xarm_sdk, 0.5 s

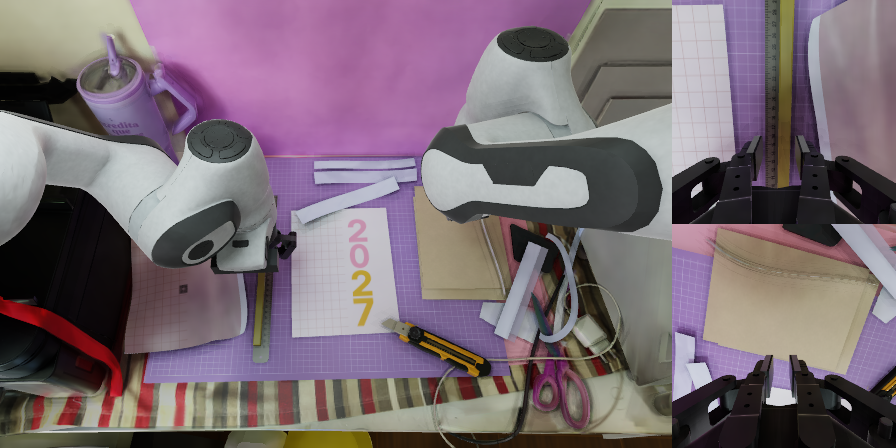R 530 -188 127, 0 0 -100, -96 -26 0, 16. L 461 133 44, 0 0 -100, -6 100 0, 30. Camera 154 2 757, 47 0 -88, 2 -100 1
right.set_servo_cartesian([530.2, -187.9, 127.0, -179.7, 0.0, -74.7])
right.set_gripper_position(159)
left.set_servo_cartesian([461.3, 132.9, 44.5, -179.9, -0.2, -176.3])
left.set_gripper_position(298)

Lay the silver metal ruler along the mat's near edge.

right.set_servo_cartesian([530.1, -187.9, 127.0, -179.7, 0.0, -74.7])
left.set_servo_cartesian([455.1, 139.3, 41.5, -179.9, -0.2, -177.8])
